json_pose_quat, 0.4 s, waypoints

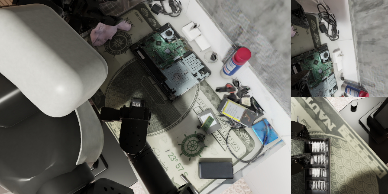R 200 -69 27, 0 0 -100, 63 78 0, 27. L 379 335 227, 79 -22 -58, -27 -96 1, 92. Camera 148 -201 964, 15 23 -96, 84 -54 0
{"right": {"position": [0.200, -0.069, 0.027], "rotation": [0.001, 0.335, 0.942, 0.001], "gripper": 0.027}, "left": {"position": [0.379, 0.335, 0.227], "rotation": [0.064, 0.880, -0.118, 0.455], "gripper": 0.092}}

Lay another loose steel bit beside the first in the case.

{"right": {"position": [0.200, -0.072, 0.042], "rotation": [0.000, 0.312, 0.950, 0.001], "gripper": 0.026}}
